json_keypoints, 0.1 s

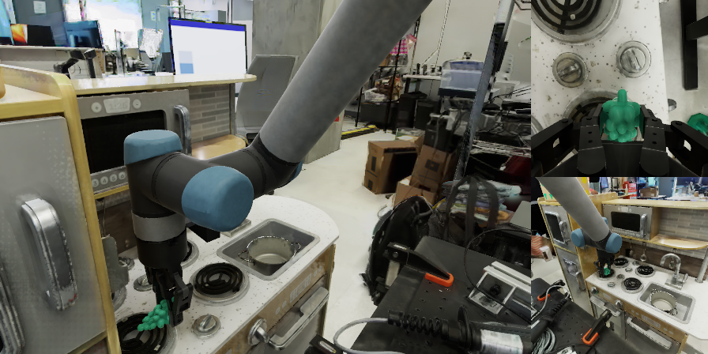R 626 157 137, -1 -1 -100, -99 13 0, 37. Camera 231 390 552, 59 -72 -36, -76 -65 4
{"arm": {"points": [626.6, 157.5, 256.9, 654.1, 152.9, 136.8, 597.6, 160.2, 137.1]}}

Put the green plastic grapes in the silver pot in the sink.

{"arm": {"points": [628.1, 139.0, 297.0, 637.6, 136.8, 177.0, 617.8, 139.3, 177.0]}}
